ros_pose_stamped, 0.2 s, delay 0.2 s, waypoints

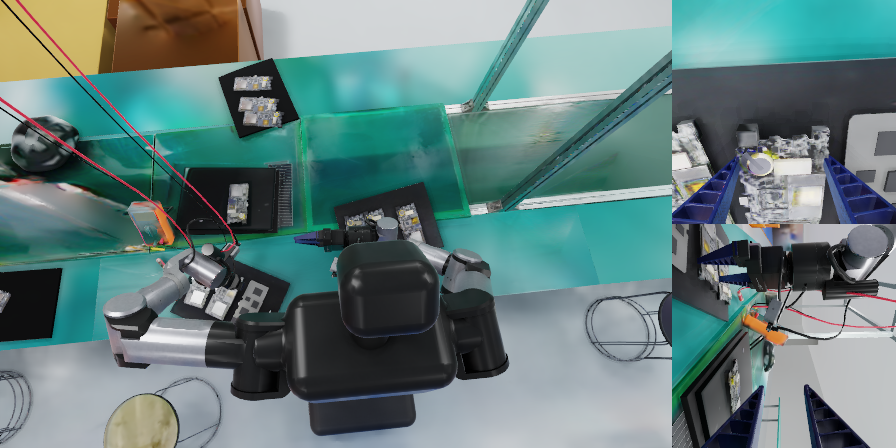R 309 160 172, 0 100 -1, 0 1 100, 35. L 225 411 31, 6 -4 -100, -47 -88 0, 71. Camera 0 55 1288, 30 -2 -95, -9 -100 -1
right_pose: {position: {x: 0.3094, y: 0.1599, z: 0.1724}, orientation: {x: 0.000, y: 0.709, z: 0.705, w: 0.002}}
right_gripper: {position: 0.0348}
left_pose: {position: {x: 0.2247, y: 0.4114, z: 0.0309}, orientation: {x: 0.970, y: -0.241, z: 0.033, w: 0.010}}
left_gripper: {position: 0.0707}

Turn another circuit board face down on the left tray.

right_pose: {position: {x: 0.3094, y: 0.1600, z: 0.1728}, orientation: {x: 0.000, y: 0.709, z: 0.705, w: 0.000}}
right_gripper: {position: 0.0364}
left_pose: {position: {x: 0.2428, y: 0.3926, z: 0.0803}, orientation: {x: 0.969, y: -0.243, z: 0.033, w: 0.009}}
left_gripper: {position: 0.0299}
